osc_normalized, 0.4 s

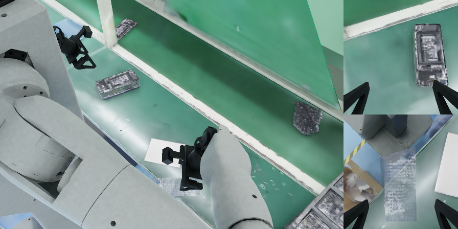R 312 -253 76, -29 29 -91, 73 69 -1, 89. L 409 330 129, 58 -21 -79, -33 -94 0, 89. Camera -64 -564 997, 45 43 -78, 69 -72 0

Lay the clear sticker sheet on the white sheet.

[-0.052, 0.042, -0.127, 0.010, -0.004, 0.071, -0.99, 0.000, 0.000, 0.000, 0.000, 0.000, 0.000, -0.99]
